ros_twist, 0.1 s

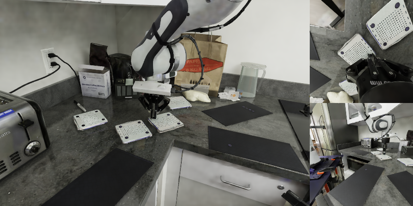R 678 130 39, 0 0 -100, 52 86 0, 11. Camera 42 357 447, 84 -30 -46, -33 -95 3

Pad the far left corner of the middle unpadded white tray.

twist: {linear: {x: 0.000, y: 0.000, z: 0.000}, angular: {x: 0.00, y: 0.00, z: 0.00}}
gripper: {position: 0.000}
